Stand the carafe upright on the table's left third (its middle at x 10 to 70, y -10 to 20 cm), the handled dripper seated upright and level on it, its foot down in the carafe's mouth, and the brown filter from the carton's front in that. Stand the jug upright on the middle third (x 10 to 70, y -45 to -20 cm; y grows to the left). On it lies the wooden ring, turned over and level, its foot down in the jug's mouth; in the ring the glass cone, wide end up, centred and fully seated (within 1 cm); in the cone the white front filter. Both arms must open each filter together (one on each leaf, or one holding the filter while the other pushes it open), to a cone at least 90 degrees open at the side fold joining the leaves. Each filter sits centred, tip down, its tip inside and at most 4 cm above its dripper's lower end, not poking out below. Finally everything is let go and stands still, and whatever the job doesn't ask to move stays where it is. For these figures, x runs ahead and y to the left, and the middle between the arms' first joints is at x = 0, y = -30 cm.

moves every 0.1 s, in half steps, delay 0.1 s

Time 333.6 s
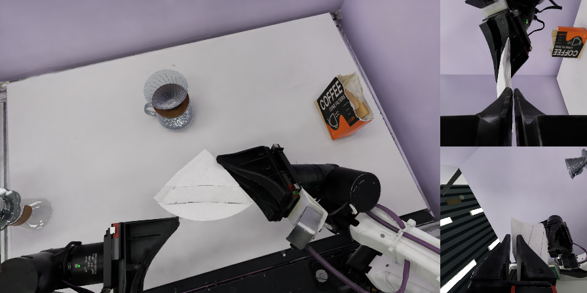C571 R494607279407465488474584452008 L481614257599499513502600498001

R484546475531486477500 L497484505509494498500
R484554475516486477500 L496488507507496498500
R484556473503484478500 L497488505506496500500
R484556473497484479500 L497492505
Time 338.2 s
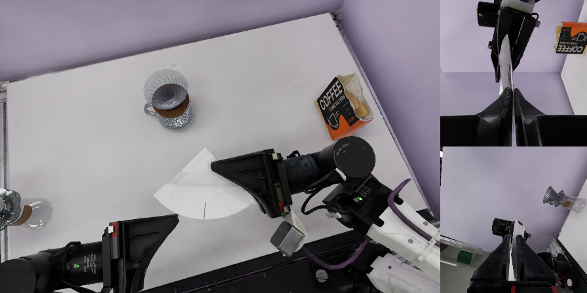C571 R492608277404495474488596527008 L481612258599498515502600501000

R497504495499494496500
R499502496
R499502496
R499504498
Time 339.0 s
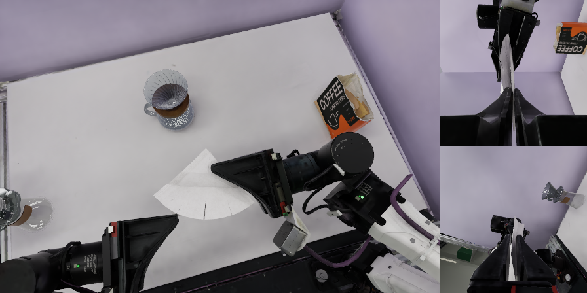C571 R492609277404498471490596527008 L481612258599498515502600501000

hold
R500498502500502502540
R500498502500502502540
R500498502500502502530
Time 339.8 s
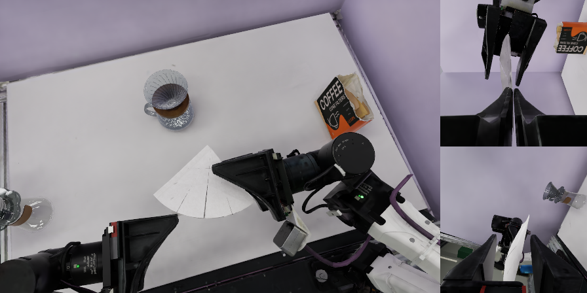C571 R492608277404497471489596527048 L481612258599498515502600501000

R500506502
R500506502
R500506502
R500506502
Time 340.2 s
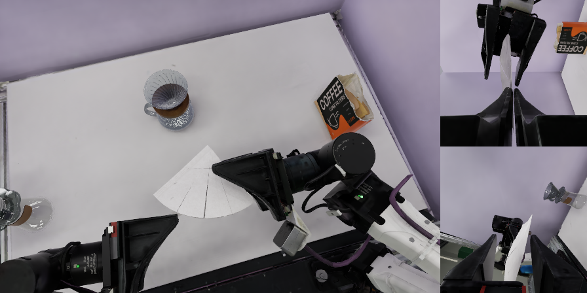C571 R492608277404496471488596527048 L481612258599498515502600501000

R500506502
R500506502
R500506502
R500506502
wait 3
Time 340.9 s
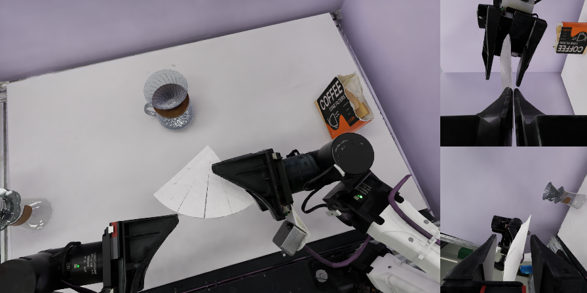C571 R492608277404497471489596526048 L481612258599498515502600501000

hold
R509500488492512498500
R518498478486524497500
R527496468478536497500
R535486468476542498500
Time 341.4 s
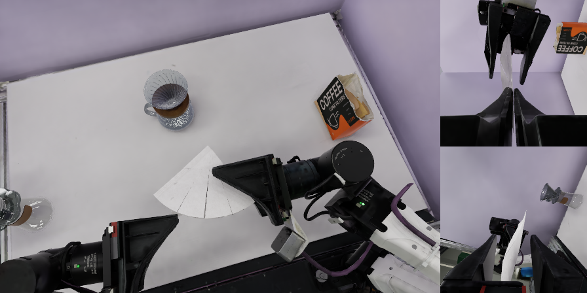C571 R493609274403497476491597524048 L481612258599498515502600501000

R534494480472546497500
R531508493467550492500
R531518500466552489500
R533518500466554489500
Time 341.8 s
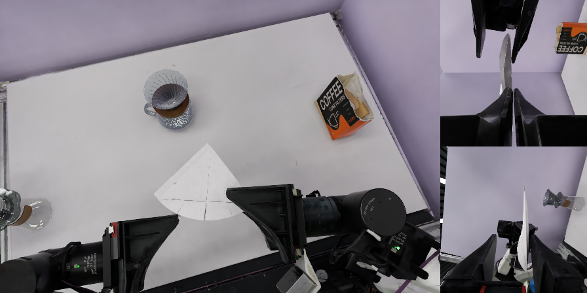C571 R497606266400494493493599515049 L481612258599498515502600501000

R534506505469550492500
R532496512475546494500
R525478525483536496500
R520452526492526500500
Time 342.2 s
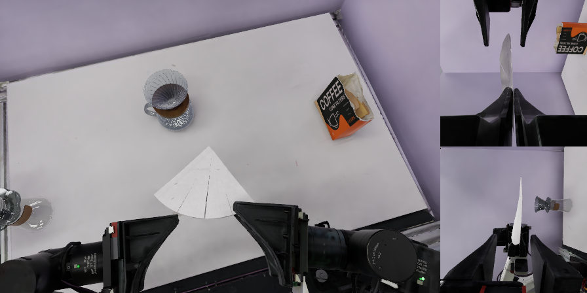C571 R500610262401501511501600502049 L481612258599498515502600501000

R515436520497518505500
R510438511499510506500
R503444505500504506500
R498446501500502506500
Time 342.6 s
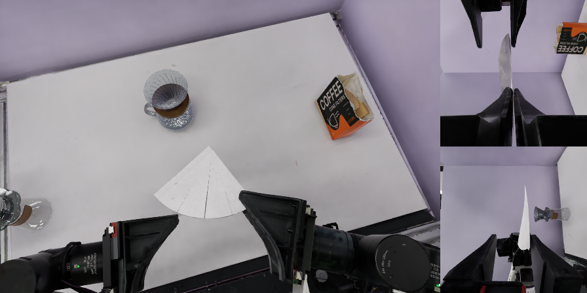C571 R502605265402503520503600499049 L481612258599498515502600501000

R496440499502500509500
R494434499503500511500
R495432497503500513500
R493432494503498513500
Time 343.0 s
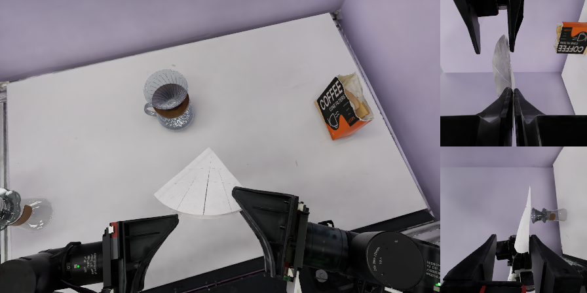C571 R499605266403507521507600498049 L481612258599498515502600501000

R500434494504498516500
R502436492504498516500
R504440491504496517500
R506440491504496517500
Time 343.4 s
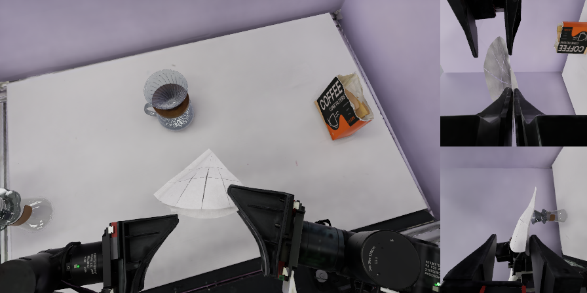C571 R498604267403508522507600498049 L481612258599498515502600501000

R506440491504496517500
R506440491504496517500
R506444493504498516500
R504456493505498514500
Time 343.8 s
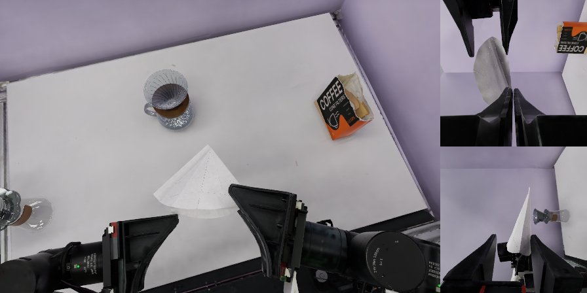C571 R498601267403506522505600498049 L481612258599498515502600501001

R503470495504498509500
R501484496502498507500
R500490498
R500494498
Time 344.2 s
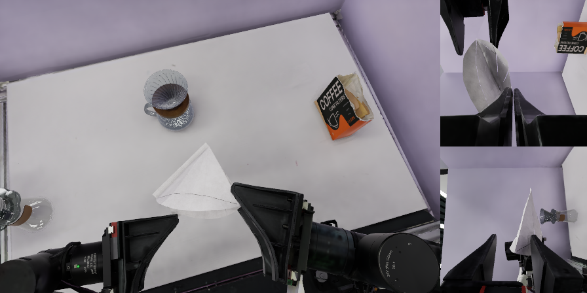C571 R499597266402501522501600499049 L481612258599498515502600501001

hold
hold
R500504498
R500506500
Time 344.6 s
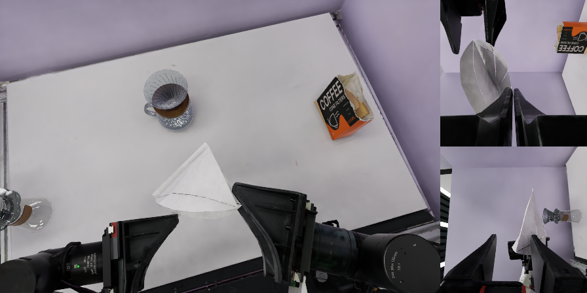C571 R499596266402499521499600500049 L481612258599498515502600501001

R500508500
R498508501
R500508502
R500508502
R500508502
R500508502
R500508502
R500508502
R498508500
R494506500
R489504503
R483502508
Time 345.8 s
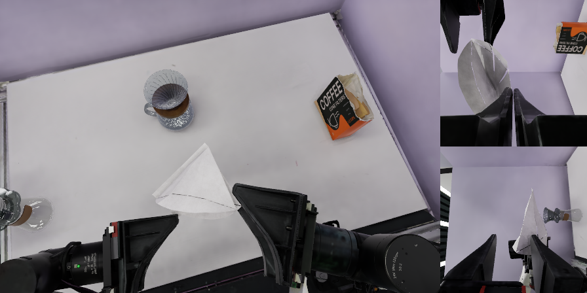C571 R499595266402499521499600500049 L481612258599498515502600501001

R479500509
R479494509
R480490507
R482490506
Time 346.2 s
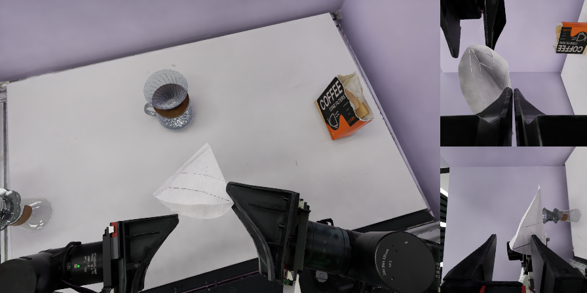C571 R497596267402501521501600499049 L481612258599498515502600501001

R483490504
R487486501
R492486500
R494486499
